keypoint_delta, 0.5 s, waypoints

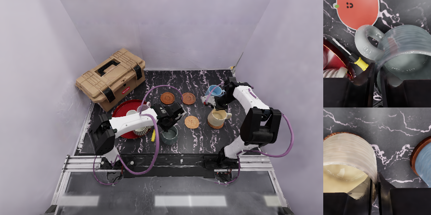R 333 764 438, -33 94 9, -2 -11 99, 7. L 4 761 314, 18 94 27, 63 10 -77, 6. Camera 852, -2 86 51, 100 3 0

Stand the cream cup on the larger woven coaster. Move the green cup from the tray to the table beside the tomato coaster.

R500500498499500503499502490 L500513498489502502498503493
